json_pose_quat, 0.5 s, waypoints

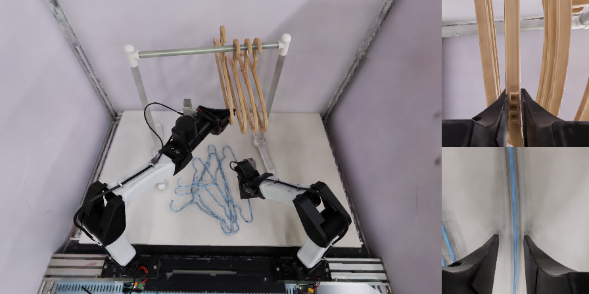R 294 -124 17, 45 7 -89, 15 -99 0, 28. L 432 -38 377, 81 -59 7, -8 1 100, 12. Camera -116 -4 958, 57 0 -82, 1 -100 1
{"right": {"position": [0.294, -0.124, 0.017], "rotation": [0.016, -0.970, -0.075, -0.232], "gripper": 0.028}, "left": {"position": [0.432, -0.038, 0.377], "rotation": [0.644, 0.615, 0.297, 0.345], "gripper": 0.012}}

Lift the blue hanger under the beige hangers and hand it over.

{"right": {"position": [0.296, -0.127, 0.013], "rotation": [0.017, -0.970, -0.078, -0.229]}, "left": {"position": [0.414, -0.042, 0.359], "rotation": [0.639, 0.621, 0.312, 0.330], "gripper": 0.000}}
